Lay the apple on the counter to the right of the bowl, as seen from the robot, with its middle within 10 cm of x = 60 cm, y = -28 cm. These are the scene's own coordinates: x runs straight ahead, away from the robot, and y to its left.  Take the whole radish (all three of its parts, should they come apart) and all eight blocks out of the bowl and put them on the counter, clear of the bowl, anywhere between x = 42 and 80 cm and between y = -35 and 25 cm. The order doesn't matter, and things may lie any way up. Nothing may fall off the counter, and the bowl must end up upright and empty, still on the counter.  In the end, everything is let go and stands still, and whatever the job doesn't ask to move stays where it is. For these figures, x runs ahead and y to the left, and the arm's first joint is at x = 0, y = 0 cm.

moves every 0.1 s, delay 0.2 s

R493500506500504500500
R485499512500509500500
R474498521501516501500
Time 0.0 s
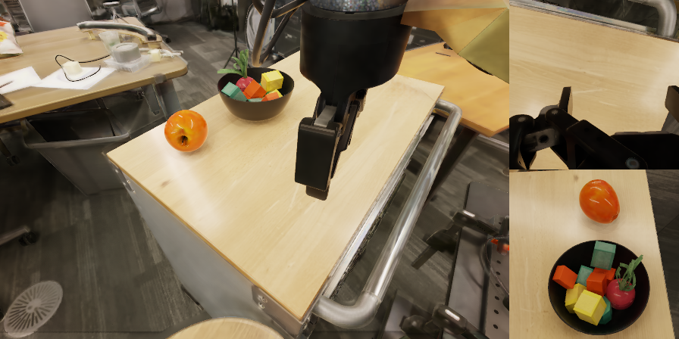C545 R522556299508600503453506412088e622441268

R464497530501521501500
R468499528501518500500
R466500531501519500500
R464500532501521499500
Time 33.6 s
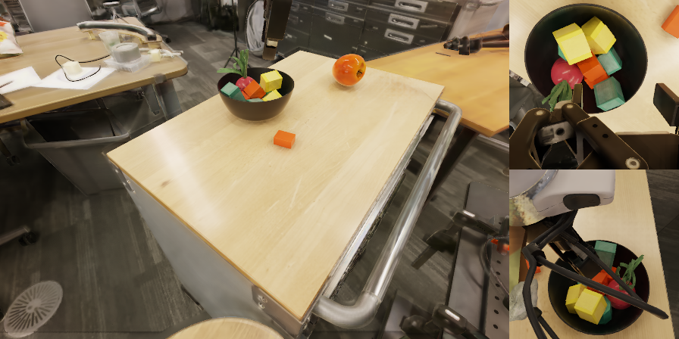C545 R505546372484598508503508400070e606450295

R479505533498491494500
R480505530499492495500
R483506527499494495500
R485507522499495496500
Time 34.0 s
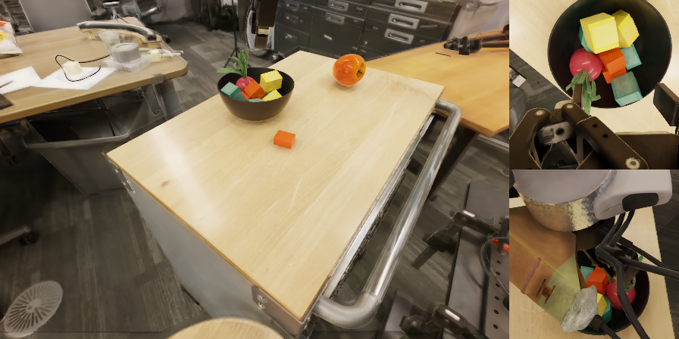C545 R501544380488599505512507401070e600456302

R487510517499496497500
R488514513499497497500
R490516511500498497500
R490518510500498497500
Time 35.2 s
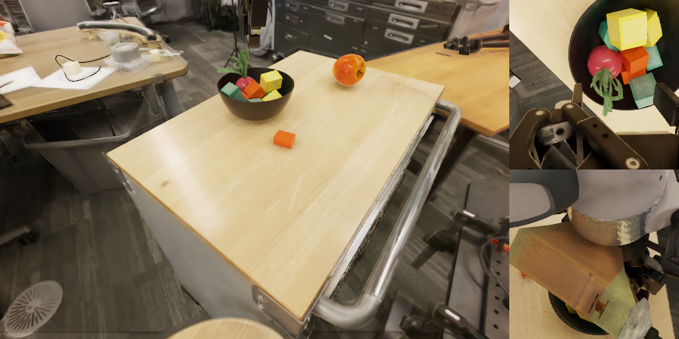C545 R498547386491600503519505402070e595463309

R495507503
R497503502
hold
R501498500
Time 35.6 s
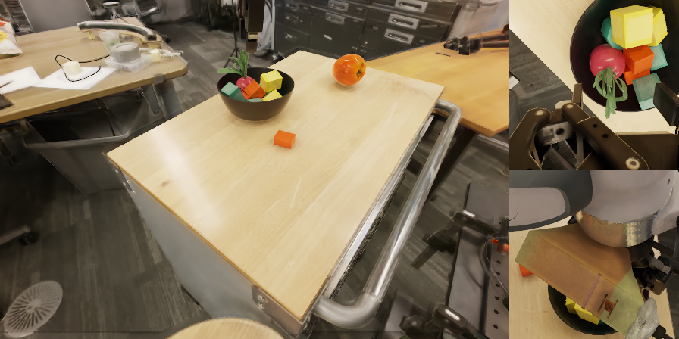C545 R496550387492600503519505402070e593465310

R502497500
R502499499
R502499498
R502499498
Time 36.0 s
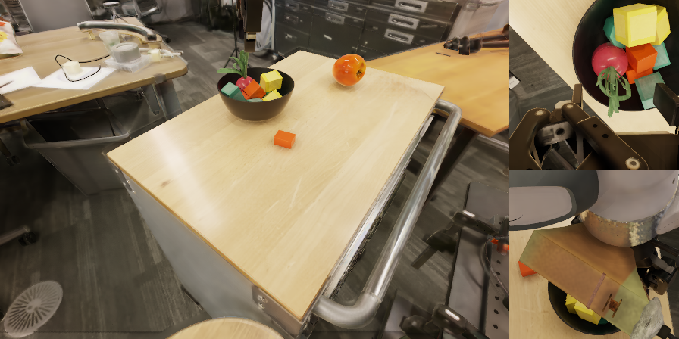C545 R496550388493600503519505402070e592465310

R502499498
R502500498
R502500498
R502500498
R502500498
R502500498
R502500498
R502499498
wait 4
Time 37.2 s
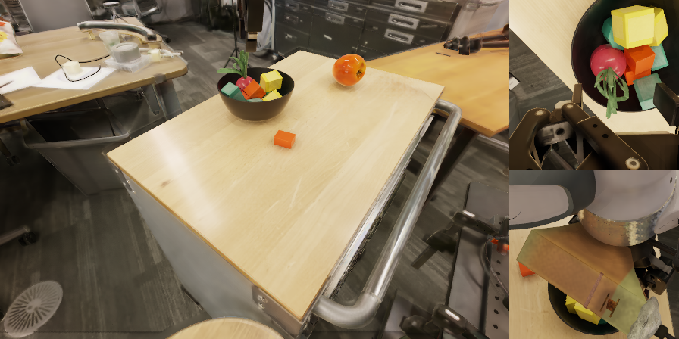C545 R496549387493600503520505402070e593465310

hold
R499501501
R499501501
R497507502
R495513502499500500500
R494519503
R493523504499500499500
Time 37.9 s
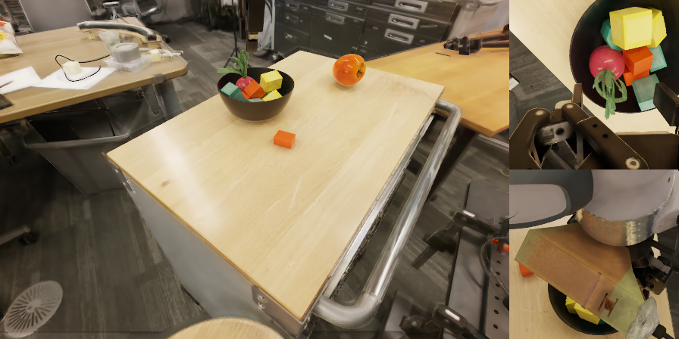C545 R497550387493600503520504402070e593465310

R492526504
R491526505
R491520506
R492518505
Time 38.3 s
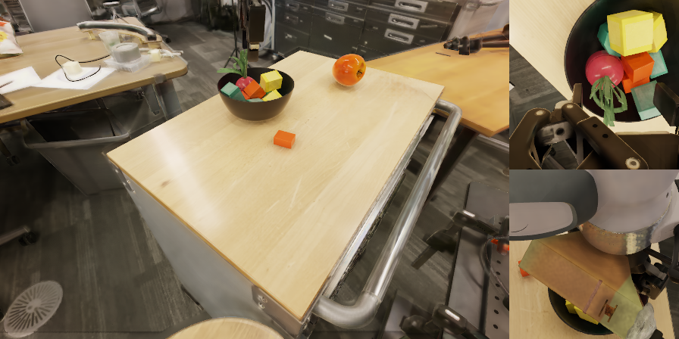C545 R497555386495600501520502402070e592466311

R492515505
R493515505
R493514505
R493514505
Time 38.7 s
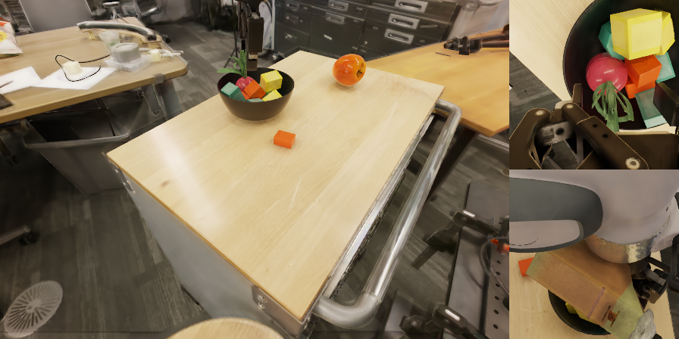C545 R497559386495600501520502402070e591468312

R494514505
R494514505
R494512504
R494509504
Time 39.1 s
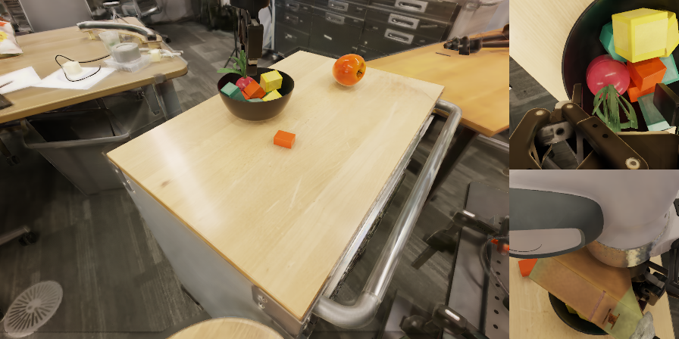C545 R496562386495600501520502402070e591468312

R494507504
R494505505502500501460
R494505505502500501460
R495505504501500500460
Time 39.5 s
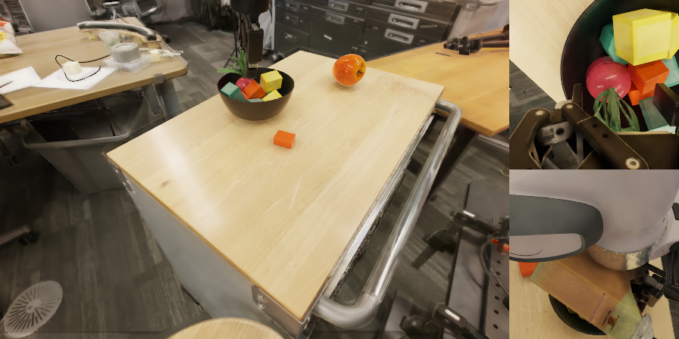C545 R496563386495600501520502402069e590469312

R496504502501500500460
R497502502500500500460
R499503503500501500462
R499502504500501500472
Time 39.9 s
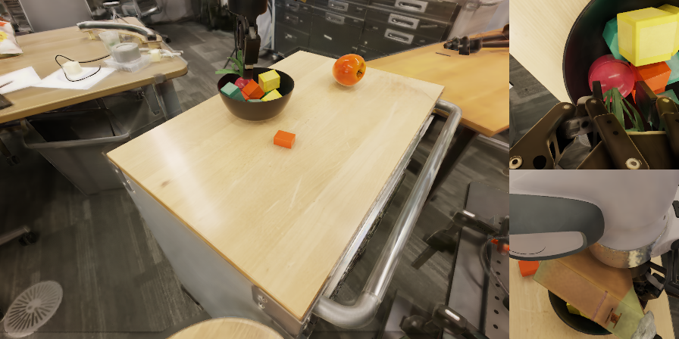C545 R495564387494600502521503402033e590469313

R498499502500501500481
R497497501500501500491
R498497500500500500495
R498498500
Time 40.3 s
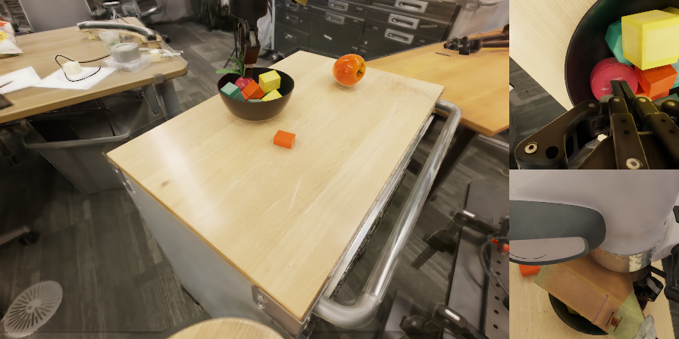C545 R495565387494600502520503402005e590470313

hold
hold
R500500498
R501500498
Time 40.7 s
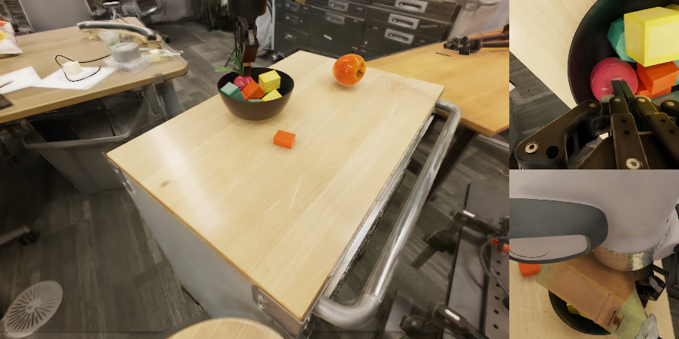C545 R495564388494600503520504402004e589470313

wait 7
R497487498
R494475497
R490455492500499499496
R487440488500498499496
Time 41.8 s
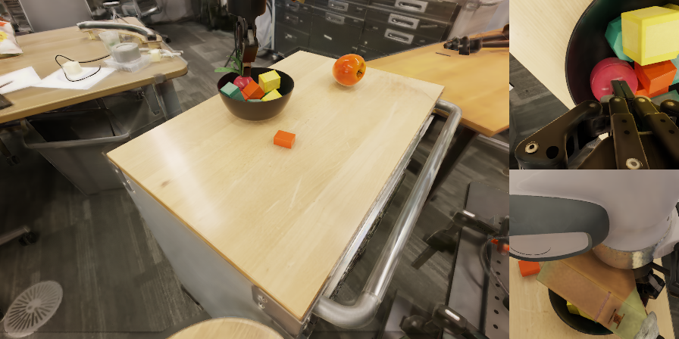C545 R494564387494600502520503402004e589470313

R482436477500497498496
R477436467500497498496
R474457461500497498496
R472477458500498498496
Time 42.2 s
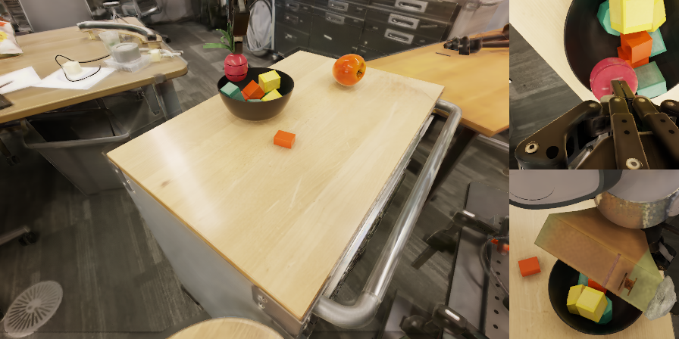C545 R490548383495600501523502403004e588469311

R473494459500498498496
R475508462
R475517465500498498496
R476523466
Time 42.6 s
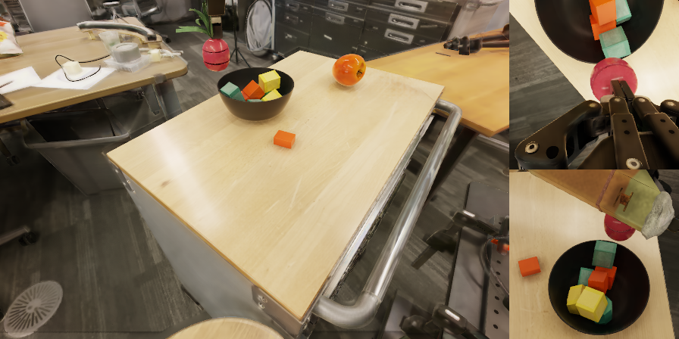C545 R482539371497600501525501403004e585469307

R479532472500498499496
R482538477500498499496
R484541483
R488534489
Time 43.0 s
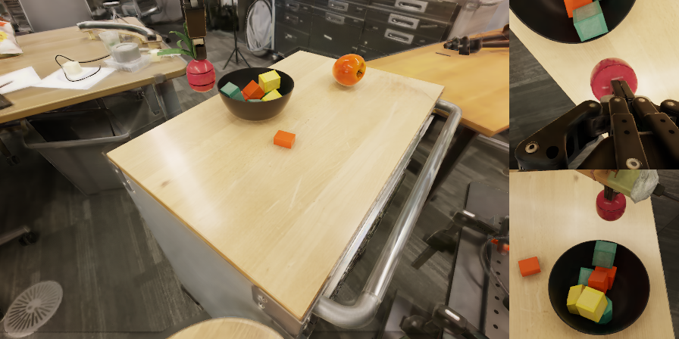C545 R476546360500600500527500404004e581471305

R492530493501499501496
R495525496
R496522497
R497520497501499501496
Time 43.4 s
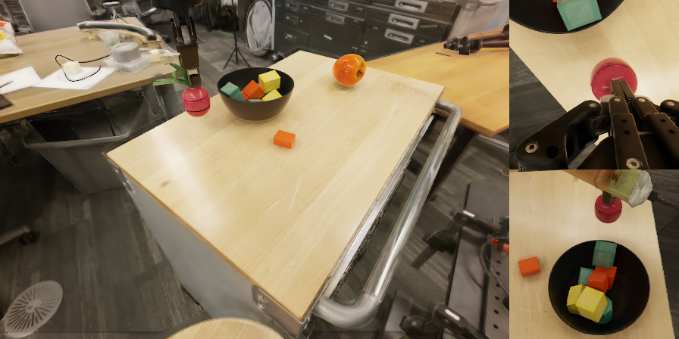C545 R473556356502600499529499404004e578474305

R497517497
R497512498
R497511498
R497510499
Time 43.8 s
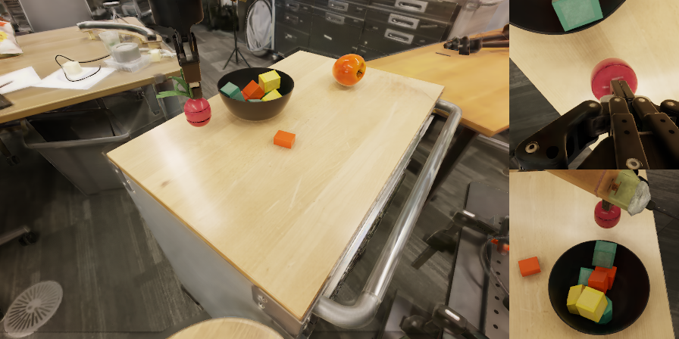C545 R472561356502600499529498404004e578475305

R498512499
R498513499
R498512499
R498509499
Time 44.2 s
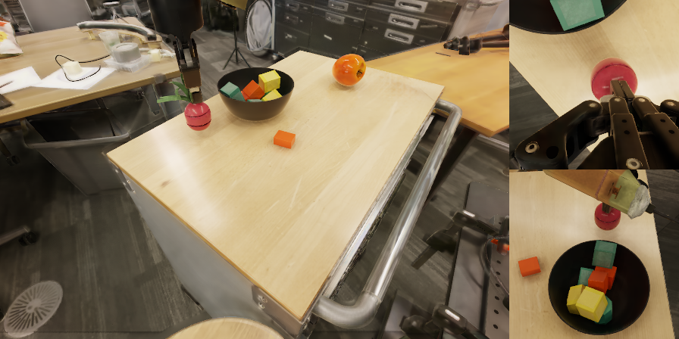C545 R472563356502600499530498404004e577476305

R498506499
R499504499502499502540
R499503499502499502540
R500503499501499501540
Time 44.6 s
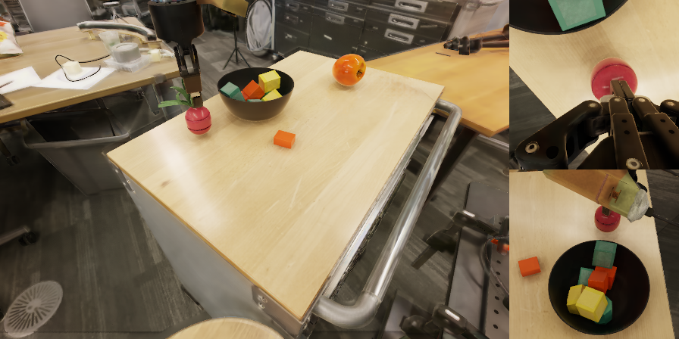C545 R472565356502600499530498405005e577477306

R502501498501500500540
R503498499500500500535
R503497499500500500526
R503497500500500500517
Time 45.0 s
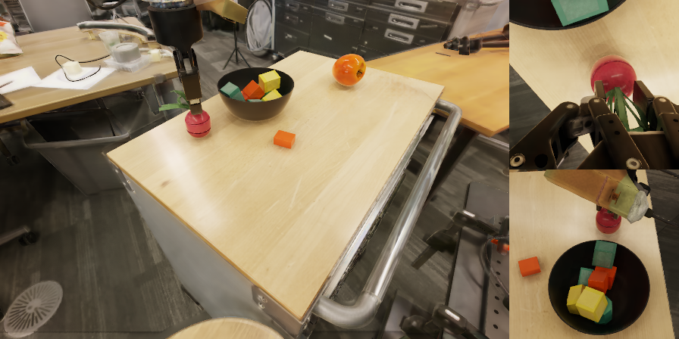C545 R471567356501600500530499405038e577476306

R502498501500500500508
hold
hold
hold
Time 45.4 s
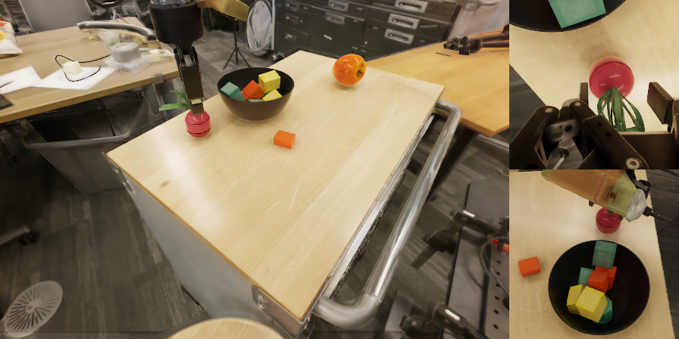C545 R472566355501600500530500405060e577475305

hold
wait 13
R505493503501500501500
R511486507
R524483515503498501500
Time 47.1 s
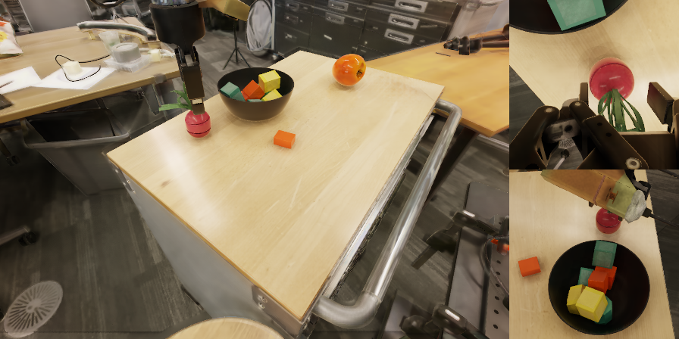C545 R472566356501600500530500405060e578475305

R537481521504497501500
R546482524505497502500
R552483524506497501500
R555484522506497501500
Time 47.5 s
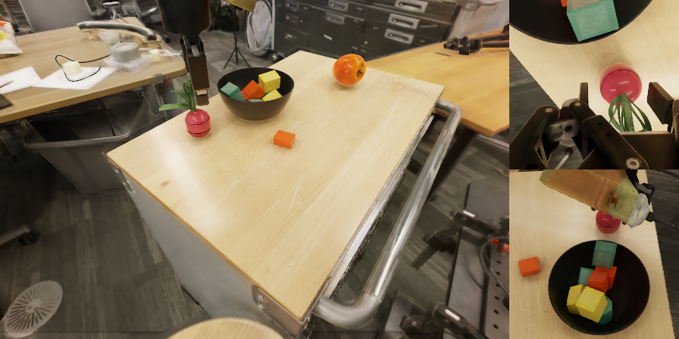C545 R475563360499600503531503405060e580472305

R556484520506496501500
R556485520507496501500
R555485520507496501500
R553486518507496500500
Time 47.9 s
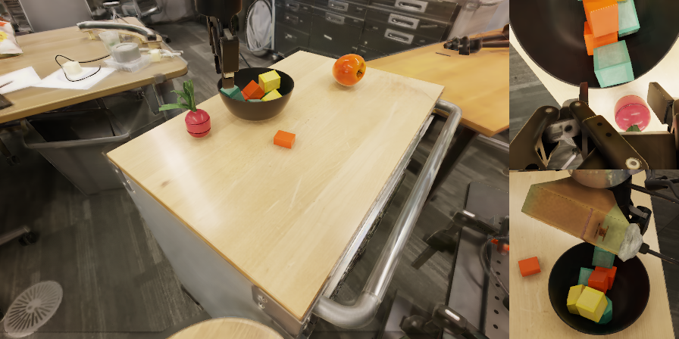C545 R486559369496600508532509406060e589464304

R542489511505496500500
R538491509505496500500
R533492508505496500500
R530494508505497499500
